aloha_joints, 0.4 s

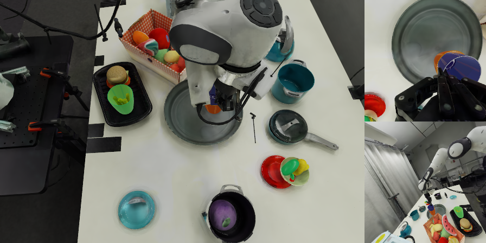R joints -11 43 0 -84 11 124 -19, 692 -113 117, -3 16 -99, -2 99 16, 3. Camera 559 -465 692, 4 45 -89, 100 -9 0
[-0.200, 0.753, -0.008, -1.473, 0.198, 2.167, -0.340, 0.03]

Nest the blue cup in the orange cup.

[-0.207, 0.776, 0.004, -1.466, 0.202, 2.209, -0.347, 0.31]
